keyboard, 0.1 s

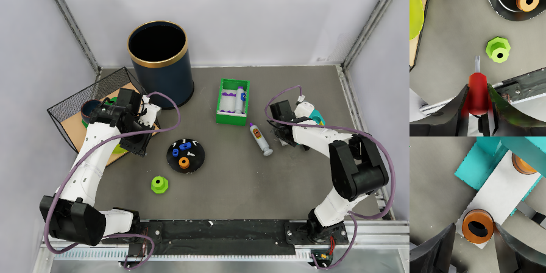R 290 920 514, 38 76 53, 79 3 -61, 51. L -231 777 381, 11 96 24, 91 1 -42, 22. Camera 965, -3 87 48, 100 3 0

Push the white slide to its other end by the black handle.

R> a1 r13 s5 k1 q1 L> x22
